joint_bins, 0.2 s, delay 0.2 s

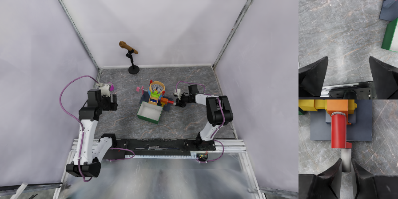R joints 6 99 47 -12 -44 -55, 322 -170 30, 23 73 -65, 95 -31 0, 17. L joints 0 46 59 -57 3 4, 216 293 238, 71 -7 -70, -10 -100 0, 77. Camera -173 0 971, 50 5 -87, 1 -100 -5

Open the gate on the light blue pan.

128 128 128 128 128 128 0 128 128 128 128 128 128 235
